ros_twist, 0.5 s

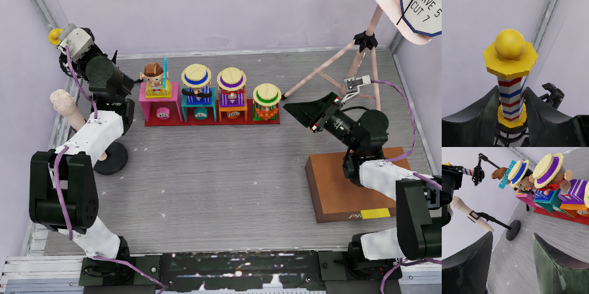R 344 -147 236, 70 70 10, 48 -36 -80, 43. L 460 394 352, 60 77 22, 73 -64 24, 27. Camera -167 13 957, 49 3 -87, -2 -100 -4

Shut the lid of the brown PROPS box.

right_twist: {linear: {x: 0.000, y: 0.000, z: 0.000}, angular: {x: 0.00, y: 0.00, z: 0.00}}
right_gripper: {position: 0.042}
left_twist: {linear: {x: 0.002, y: -0.001, z: -0.002}, angular: {x: 0.00, y: 0.00, z: -0.01}}
left_gripper: {position: 0.066}
